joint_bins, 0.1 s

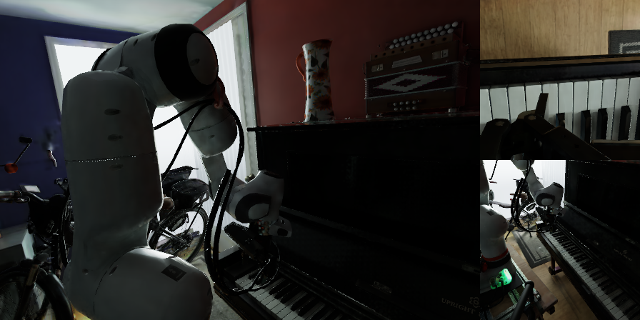R joints 12 2 2 -150 30 149 -2, 398 133 104, -8 24 -97, 18 96 23, 88. Camera -103 -340 597, 71 68 -17, 68 -73 -10

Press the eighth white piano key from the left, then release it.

128 128 128 128 128 128 128 254
